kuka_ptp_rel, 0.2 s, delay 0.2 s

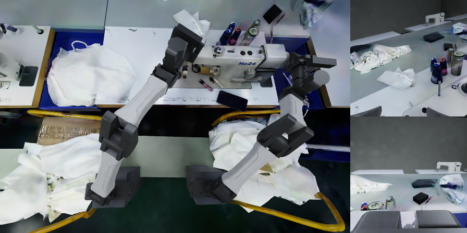R joints -41 152 124 39 -35 5, 606 -620 212, 99 -10 14, -10 -100 1, 0. L joints -30 141 124 11 -5 10, 626 -115 238, 89 -43 -12, -45 -87 -19, 74. Camera 158 -27 756, 25 -6 -97, -1 -100 5

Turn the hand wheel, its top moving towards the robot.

R: PTP_REL {A1 -0.56, A2 -2.22, A3 -5.60, A4 3.13, A5 -0.64, A6 -0.02}
L: PTP_REL {A1 0.35, A2 0.45, A3 0.98, A4 -0.27, A5 -0.42, A6 0.11}
L: GRIP(73.9)
